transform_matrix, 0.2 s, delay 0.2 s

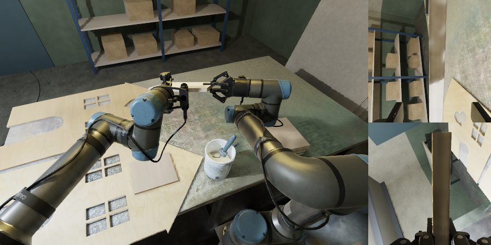R 476 -359 539, 54 84 -11, -43 16 -89, 16. L 481 -210 557, 76 -47 -45, -45 12 -88, 81. Camera -119 -40 1016, 65 -24 -72, -35 -94 0
right matrix: 0.724 -0.433 0.537 0.476 -0.525 0.160 0.836 -0.359 -0.448 -0.887 -0.111 0.539; gripper: 0.016
left matrix: -0.465 -0.454 0.760 0.481 -0.877 0.118 -0.466 -0.210 0.122 -0.883 -0.453 0.557; gripper: 0.081

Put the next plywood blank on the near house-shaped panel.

right matrix: 0.752 -0.441 0.491 0.486 -0.472 0.160 0.867 -0.331 -0.461 -0.883 -0.087 0.558; gripper: 0.000
left matrix: -0.483 -0.447 0.753 0.489 -0.867 0.123 -0.483 -0.217 0.123 -0.886 -0.447 0.572; gripper: 0.080
